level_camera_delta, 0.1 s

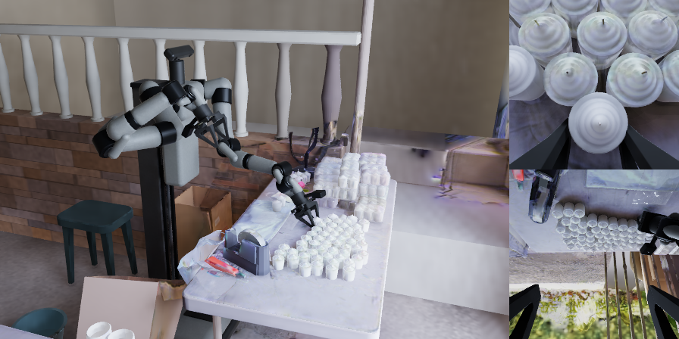R -116 457 1542, 54 82 -19, 34 -1 94, 89. L 231 812 1620, 52 77 -38, -58 -1 -82, 39. Camera 830, 0 34 94, 100 0 0

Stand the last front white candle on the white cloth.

L503499501501500500488
